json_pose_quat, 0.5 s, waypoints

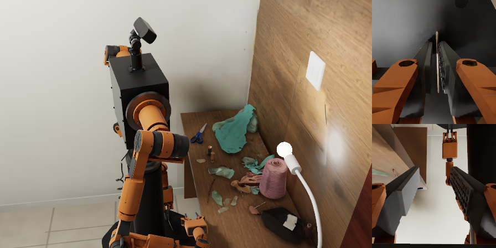R 152 -203 40, 15 85 -50, -99 17 0, 38. L 131 157 -337, -2 -22 -97, 100 0 -2, 8. Base. Camera -242 -1331 1359, 26 78 -56, 95 -31 0
{"right": {"position": [0.152, -0.203, 0.040], "rotation": [0.385, -0.558, 0.661, 0.322], "gripper": 0.038}, "left": {"position": [0.131, 0.157, -0.337], "rotation": [0.073, 0.701, 0.704, -0.085], "gripper": 0.008}, "base": [0.000, 0.000, 0.000]}

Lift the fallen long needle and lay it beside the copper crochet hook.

{"right": {"rotation": [0.386, -0.558, 0.661, 0.321], "gripper": 0.040}, "left": {"position": [0.134, 0.114, -0.336], "rotation": [0.003, 0.707, 0.708, -0.004], "gripper": 0.011}, "base": [0.000, 0.000, -0.001]}
